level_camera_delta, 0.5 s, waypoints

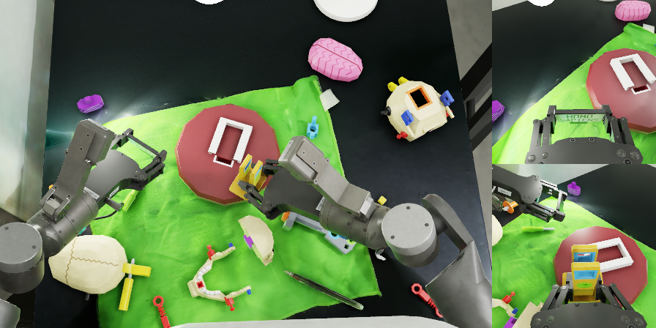R 7 816 240, -76 47 44, 51 2 86, 24. L -158 828 293, 48 48 74, 84 0 -54, 57. Camera 891, 0 95 31, 100 0 0

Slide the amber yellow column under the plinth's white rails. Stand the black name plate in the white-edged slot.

R465500509501482497476 L500500500500500500459
